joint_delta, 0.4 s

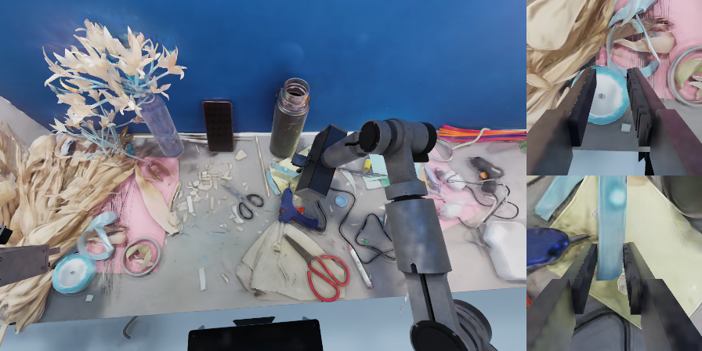R joints 152 -113 -65 -44 -25 85 -65, 577 -128 60, 27 15 -95, 89 -43 18, 18. L joints -109 -83 105 -133 -9 134 -23, 391 411 138, 29 1 -96, 2 -100 -1, 21. Camera 306 22 622, 43 -8 -90, -7 -100 6

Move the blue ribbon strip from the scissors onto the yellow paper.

R476482573434370470698482 L500500500500500500500499
